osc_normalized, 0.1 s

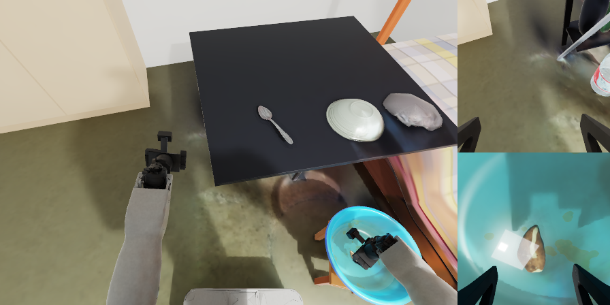R 307 -505 324, 1 0 -100, 60 -80 0, 70. L 605 281 675, 80 5 -60, -3 -99 -12, 89. Base. Camera 159 62 1380, 54 0 -84, 0 -100 0

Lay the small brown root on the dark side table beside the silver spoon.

[-0.031, -0.019, -0.016, -0.005, 0.013, -0.005, -0.56, 0.000, 0.000, 0.000, 0.000, 0.000, 0.000, -0.98, 0.000, 0.000, 0.000]
